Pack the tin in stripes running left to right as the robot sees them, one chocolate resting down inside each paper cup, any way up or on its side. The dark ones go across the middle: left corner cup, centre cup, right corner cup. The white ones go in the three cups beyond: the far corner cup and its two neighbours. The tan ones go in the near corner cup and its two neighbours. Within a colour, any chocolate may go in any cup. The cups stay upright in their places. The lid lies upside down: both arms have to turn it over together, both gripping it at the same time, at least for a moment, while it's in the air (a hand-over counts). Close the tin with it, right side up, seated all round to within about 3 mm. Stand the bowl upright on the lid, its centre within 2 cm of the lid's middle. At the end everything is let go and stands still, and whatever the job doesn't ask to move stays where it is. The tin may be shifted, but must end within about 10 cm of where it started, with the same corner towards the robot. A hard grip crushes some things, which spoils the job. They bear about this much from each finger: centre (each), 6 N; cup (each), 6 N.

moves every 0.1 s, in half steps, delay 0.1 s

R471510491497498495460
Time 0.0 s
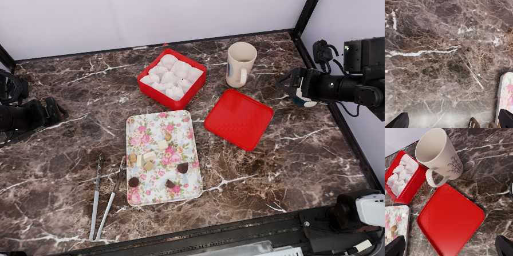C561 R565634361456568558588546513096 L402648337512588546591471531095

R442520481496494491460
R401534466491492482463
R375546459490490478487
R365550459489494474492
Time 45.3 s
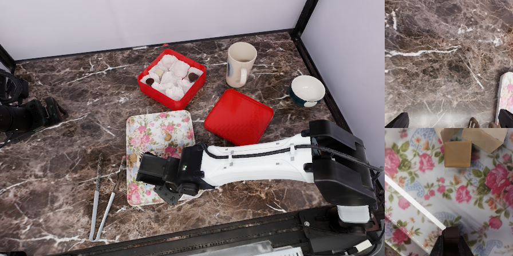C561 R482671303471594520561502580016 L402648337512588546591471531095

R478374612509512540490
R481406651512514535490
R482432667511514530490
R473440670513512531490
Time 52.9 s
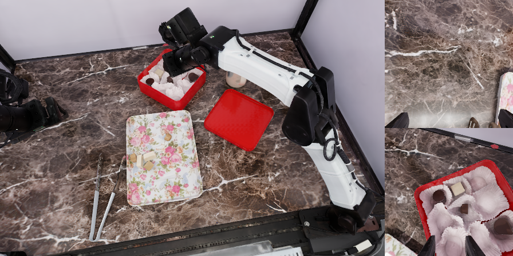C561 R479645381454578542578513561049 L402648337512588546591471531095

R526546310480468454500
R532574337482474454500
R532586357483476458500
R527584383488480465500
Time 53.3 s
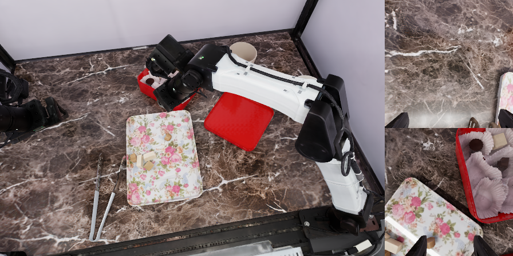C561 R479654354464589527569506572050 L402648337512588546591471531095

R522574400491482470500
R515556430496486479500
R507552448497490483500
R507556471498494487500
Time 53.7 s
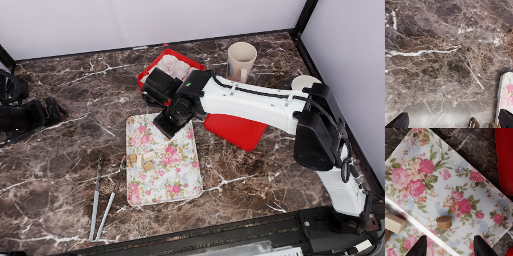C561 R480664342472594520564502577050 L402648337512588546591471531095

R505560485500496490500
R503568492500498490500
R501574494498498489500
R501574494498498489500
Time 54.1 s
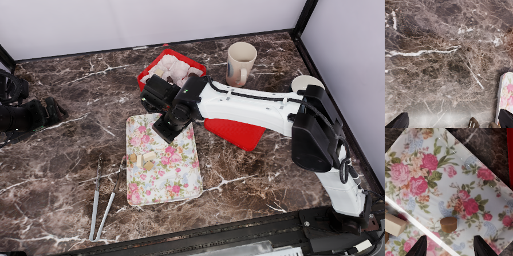C561 R479668342472594521564502577050 L402648337512588546591471531095

R503568494500498490500
R505552493499498492500
R507540493499498492500
R512534490499498492500
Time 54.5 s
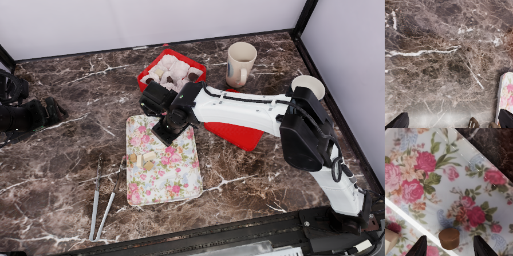C561 R478672343472594521564502577050 L402648337512588546591471531095

R514534490500498490500
R514534488498498489500
R514534488498498489500
R514532488498496489500
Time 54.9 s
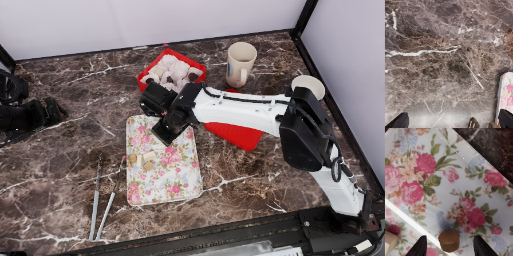C561 R478674343473594521564501577050 L402648337512588546591471531095

R512524490499496492500
R505510493
R501498496
R498494498
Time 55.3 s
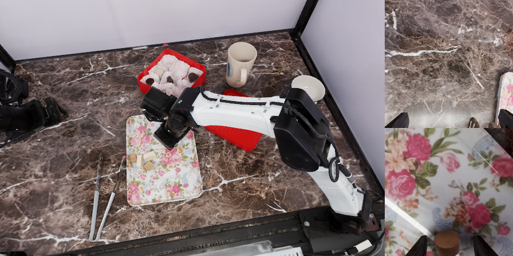C561 R479677341476595520563499578050 L402648337512588546591471531095

R500494500
R500494502
R500494502
R500494500
R500494500
R500494500
R500494502
R500494502
R500494500500502502460
R500494500500502502460
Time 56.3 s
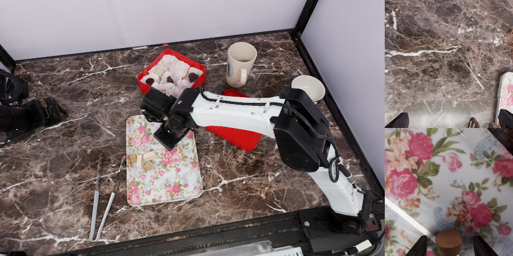C561 R479677341477595520562499578036 L402648337512588546591471531095

R498494500500502502464
R498492502500502502478
R496492501500502502478
R496492501500500502478
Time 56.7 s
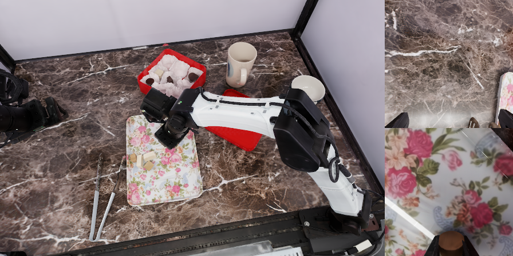C561 R480678341477595520562499578023 L402648337512588546591471531095

R493464503503500507490
R491434504508500514490
R491402519511500518490
R492376531514498525490
R504382570518496522490
R518400603520494516490
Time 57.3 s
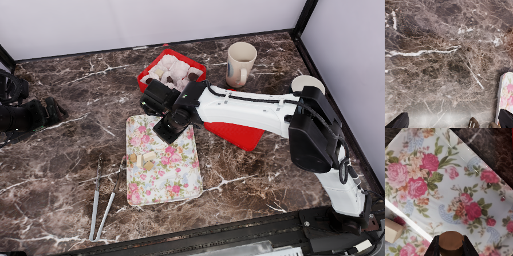C561 R478664343468592524562501579023 L402648337512588546591471531095

R535432645521494510490
R546452663520492504490
R545474655518488499490
R538496639515486495490
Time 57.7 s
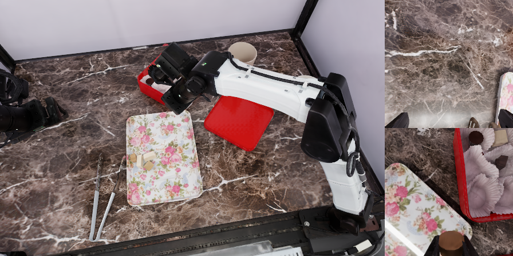C561 R485651367463586536563495577023 L402648337512588546591471531095

R530526613510484490490
R531546597504484487490
R527552578501484486490
R524548571500486490490
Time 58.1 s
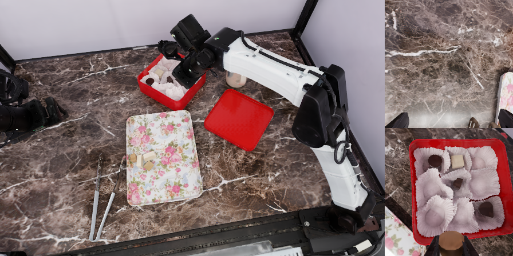C561 R490652384464585540560488579023 L402648337512588546591471531095

R517550550497488491490
R511556530494490491490
R506550511493492493490
R499538506493494495490
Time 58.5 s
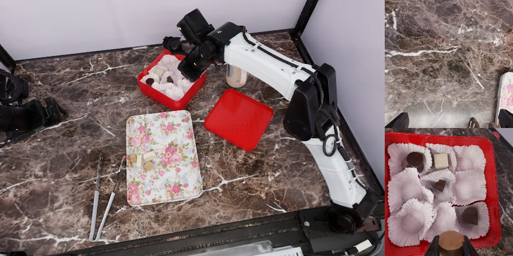C561 R492656391466585540558486580023 L402648337512588546591471531095

R502530502494494497490
R502526502494496497490
R502528502496496497490
R501528504494496497490
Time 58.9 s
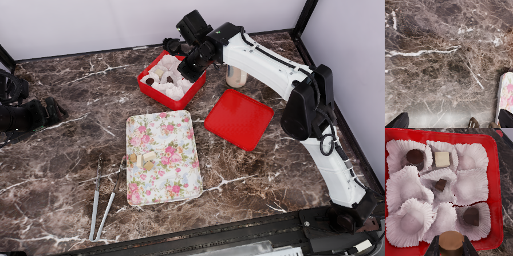C561 R492656390466586539557486581023 L402648337512588546591471531095

R501526504
R501522504
R504512501
R502496500
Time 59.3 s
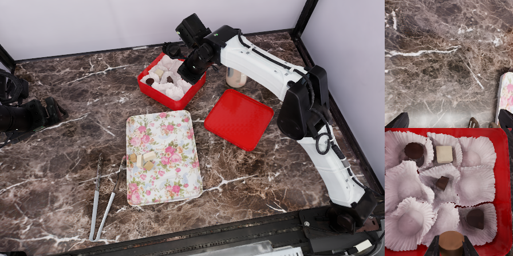C561 R492661391467588536555487582023 L402648337512588546591471531095

R498490502
R498490500
R498490502
R498492502
R498492502
R500494500
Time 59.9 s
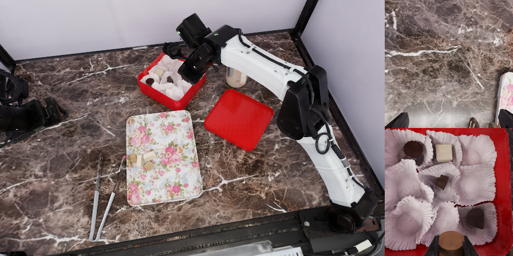C561 R492660391467587536555487582023 L402648337512588546591471531095

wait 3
R502516498498500500490
R502532498496500497490
R503542496495500495490
R500542498495500495490
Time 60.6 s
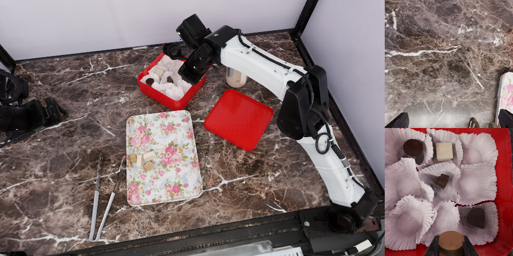C561 R492661390468588535555487583023 L402648337512588546591471531095

R500540500
R500538500
R500532500
R500526500
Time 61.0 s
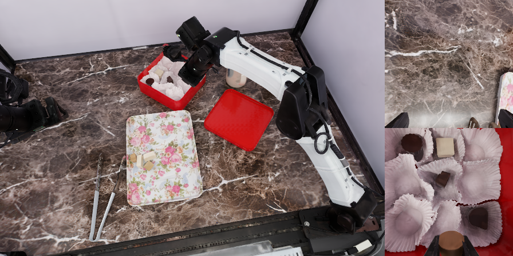C561 R493663390469589534555488583023 L402648337512588546591471531095

R498522500
R498522500
R500520500
R500516502
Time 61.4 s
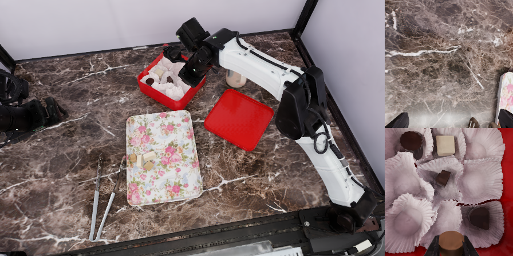C561 R493665390469589533555488583023 L402648337512588546591471531095

R498508502
hold
R498496502
R498494502
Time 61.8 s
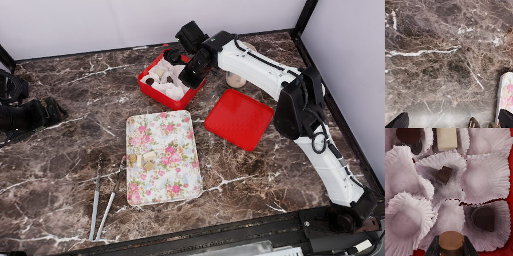C561 R493667390470590533555488583023 L402648337512588546591471531095

R498494502
R500496502
R500496500
R500496500
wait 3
R498502502
R495508503
R493512505
R491516506
R491514506
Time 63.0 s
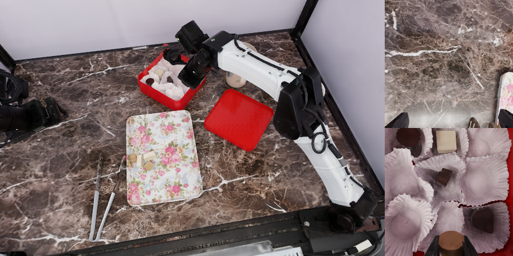C561 R492667391469589533555488583023 L402648337512588546591471531095

R493512505
R495506503
R495502503
R495500503
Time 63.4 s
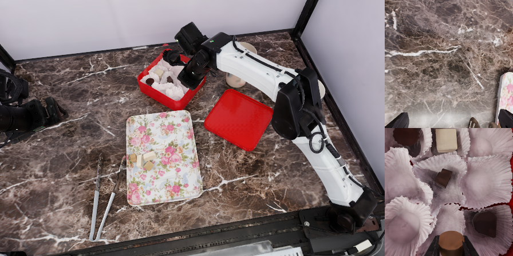C561 R492668391470589533555488583023 L402648337512588546591471531095

R495502503
R496502501
R500506500
R500506498
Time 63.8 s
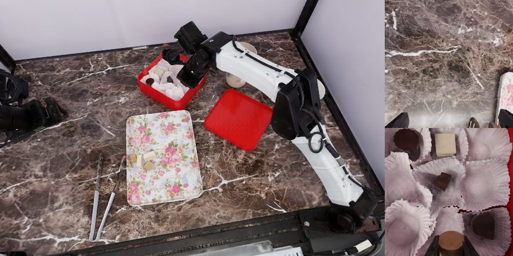C561 R491668392469589534555488583023 L402648337512588546591471531095

R502504498
hold
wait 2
R502500498500500500514
R502500498500500500507
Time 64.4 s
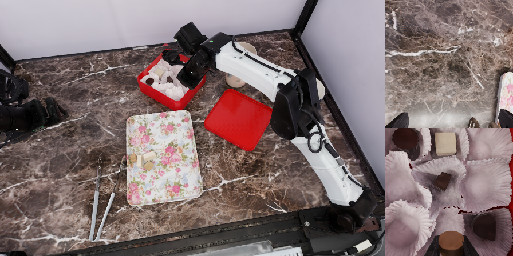C561 R491669392469589534555488583023 L402648337512588546591471531095

R502500498500500500506
hold
hold
hold
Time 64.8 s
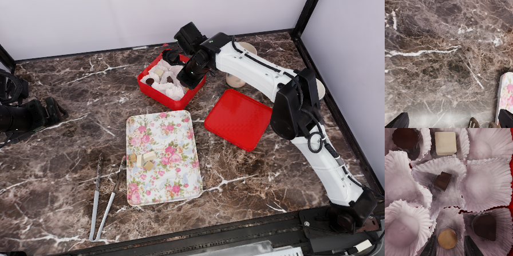C561 R491669391469589533555488583030 L402648337512588546591471531095

R500496500
R495458503507500505500
R493426505510500510500
R493398505516500513500
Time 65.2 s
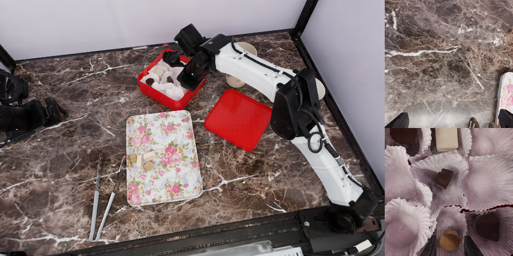C561 R492670391470589533555488583030 L402648337512588546591471531095

R495370507519500518500
R488366488517502517500
R479376468514502515500
R470412421504504509500
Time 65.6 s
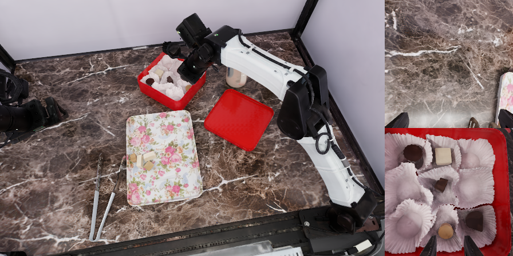C561 R491656391464585538556486582030 L402648337512588546591471531095

R457444376495506503500
R450472339488508498511
R444478327486512498511
R452488329484516497507
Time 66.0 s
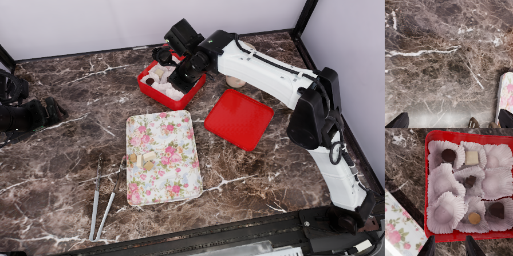C561 R483653369465587534554489583040 L402648337512588546591471531095

R463498333483520495500
R472510340483522493500
R475516345483522491500
R479522356485520493500
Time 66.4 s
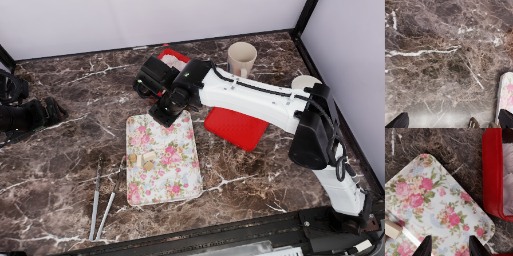C561 R474656343469591527557495582040 L402648337512588546591471531095

R481526367485520493500
R486536388487520492500
R487536404489518492500
R487548428492516490500
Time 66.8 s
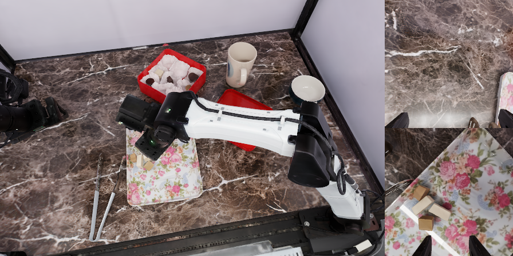C561 R469659323471593522560500580040 L402648337512588546591471531095

R488562443492514490500
R491564470494512489500
R492554486497510493500
R492532497501508496500
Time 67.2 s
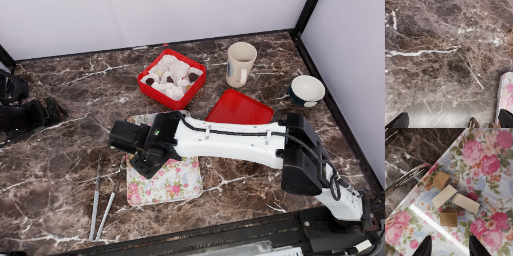C561 R468668316476595519563500577040 L402648337512588546591471531095

R492516501
R494510501
R494510499
R496510499
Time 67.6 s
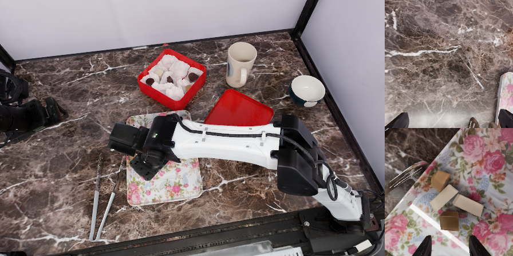C561 R468668316476595519564501577040 L402648337512588546591471531095

R496510499
R496508499
R496504497
hold
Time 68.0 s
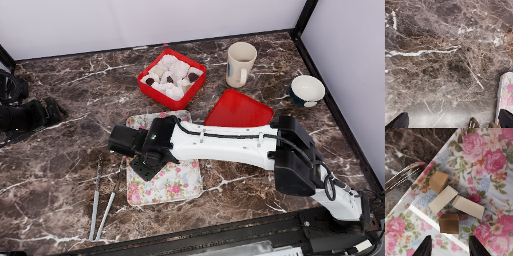C561 R467670316477595520565500576040 L402648337512588546591471531095

R500496500
hold
hold
hold
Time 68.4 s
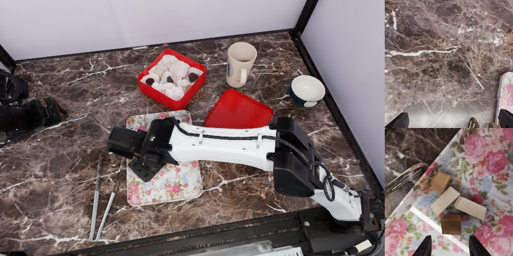C561 R467670316477595521565499576040 L402648337512588546591471531095

hold
R502508502498496500500
R500516502498492500500
R497524504498492500500
R495532505498492500500
R497540506498492498500
R499548504499494496500
R502540502497494495500
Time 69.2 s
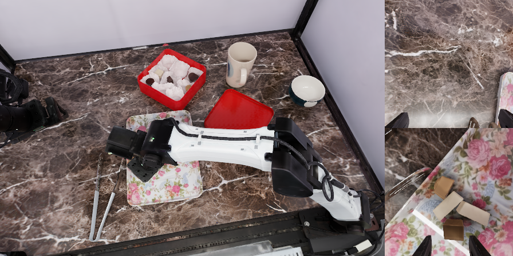C561 R465672316475595521564499577040 L402648337512588546591471531095

R504532501496494497500
R506522503496494497500
R504518501
R506518501
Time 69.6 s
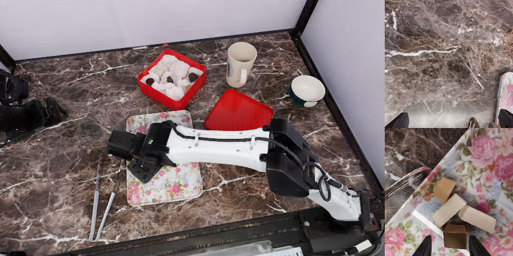C561 R465674316476595521564499577040 L402648337512588546591471531095

R506518501
R506516501
R506512503
R502506502
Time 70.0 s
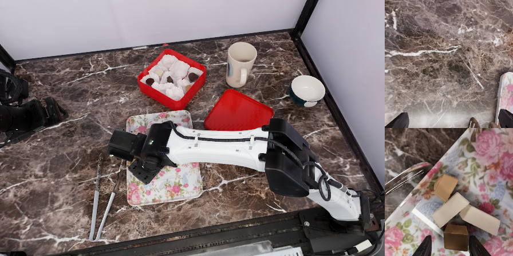C561 R465675316476595519562500579040 L402648337512588546591471531095

R502504502
R502504500
R502504498
hold
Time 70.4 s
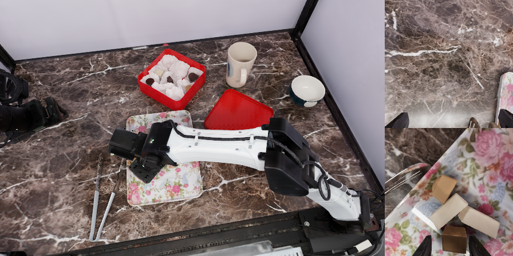C561 R466676316476595519562500579040 L402648337512588546591471531095

hold
hold
hold
R498498500502502500460
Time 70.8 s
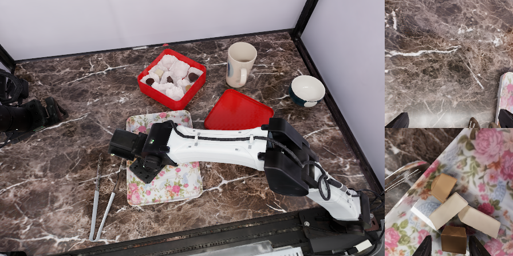C561 R466676316476595519562500579040 L402648337512588546591471531095

R498498500502502500460
R498498500502502500477
R500498500502502500477
R500498502502502500477
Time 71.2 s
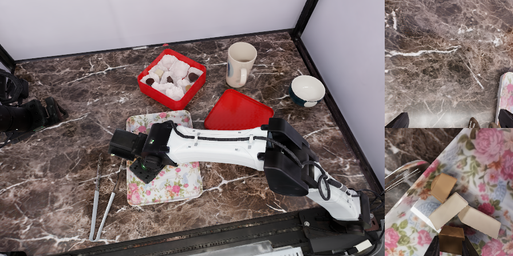C561 R466676316476595519562500579023 L402648337512588546591471531095

R495462503503500509490
R491428504503500515490
R490396521504502523490
R488362534506506532490
R492350580509514542490
R497352619508522548490
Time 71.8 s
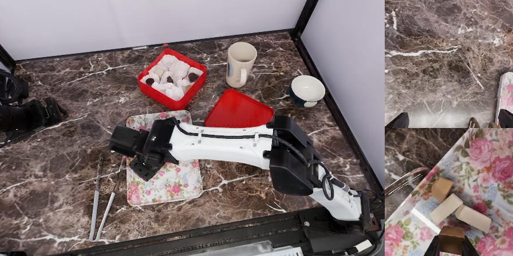C561 R465668319470593521563503578023 L402648337512588546591471531095

R504384657508530548490
R507414674506532546490
R505436674504532543490
R502442667502530543490
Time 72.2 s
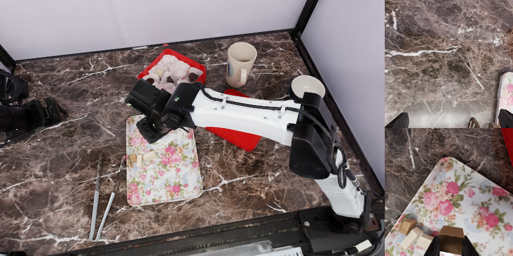C561 R469658346460586531576511564023 L402648337512588546591471531095

R496444656502528543490
R489450648503528541490
R484464633503524537490
R485474619502522533490
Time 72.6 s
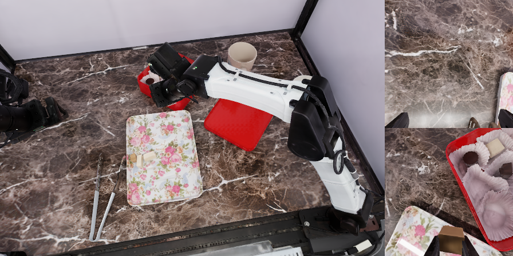C561 R473655371454579540583522551023 L402648337512588546591471531095

R486482597501516527490
R487484585500514524490
R485488558498508520490
R485494538499506516490
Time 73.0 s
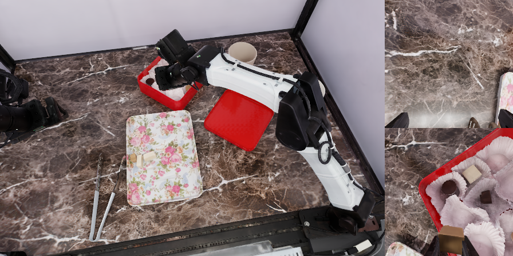C561 R473658385453576544586529542023 L402648337512588546591471531095

R485490518500502512490
R482480509500498510490
R481470507502498513490
R481466507504498513490
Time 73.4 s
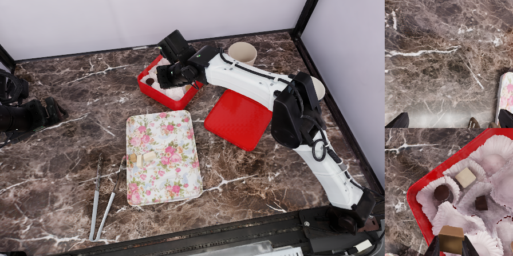C561 R473660387453576544586530541023 L402648337512588546591471531095

R487470504502498511490
R487470504502498511490
R487470504503498509490
R489472506503498509490
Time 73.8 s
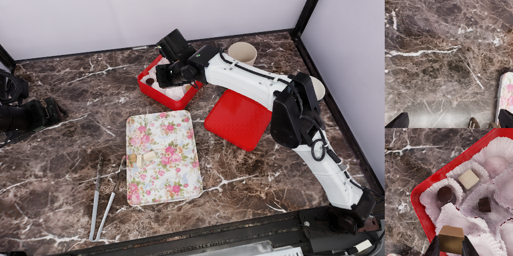C561 R472660387451576543586531541023 L402648337512588546591471531095

R493474507503500507490
R497488504
hold
hold
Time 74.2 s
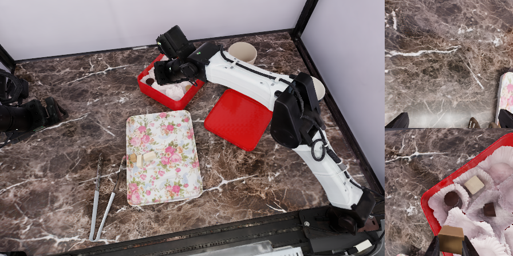C561 R471657387449574544584534542023 L402648337512588546591471531095

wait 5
R502516498498500498490
R502532498497500495490
R503548496495500493490
R505562497494500491490
R505570497492500490490
R505572497492500490490
R505556497494500491490
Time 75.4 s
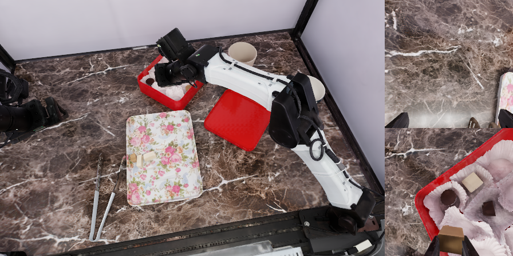C561 R472662387451576542585533541023 L402648337512588546591471531095

R505538497497500495490
R504524499
R502522498
R505522497
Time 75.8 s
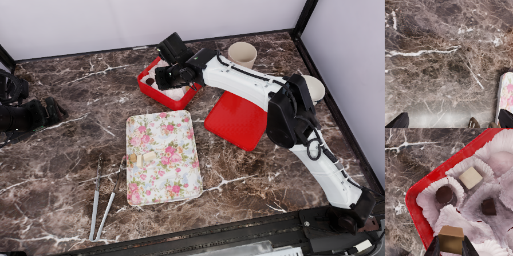C561 R472664387451576542586532541023 L402648337512588546591471531095

R505522497
R505522497
R505520497
R502512498
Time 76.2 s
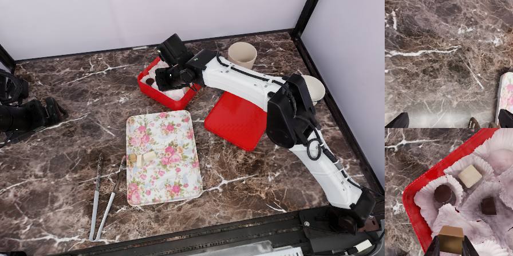C561 R472665387452577542586532540023 L402648337512588546591471531095

R502508500
R502506500
R500506500
R500506500
R500506500
R500506500
hold
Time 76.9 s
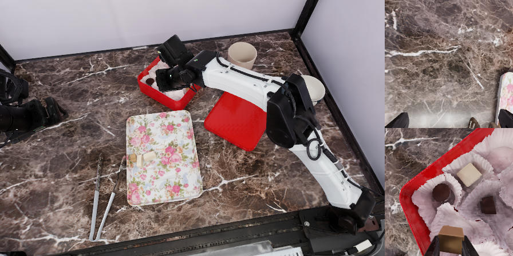C561 R472666387452577541586532540023 L402648337512588546591471531095

hold
hold
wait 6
R500496500500500500514
R500496500500500500508
